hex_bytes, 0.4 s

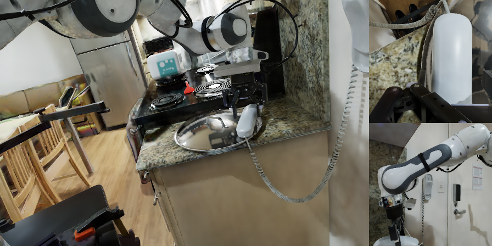R 129 339 743, -8 97 -21, -91 2 42, 74. Camera 385, -10 39 92, 97 24 0

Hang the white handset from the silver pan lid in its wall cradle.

8028047FE8027F980CD7A
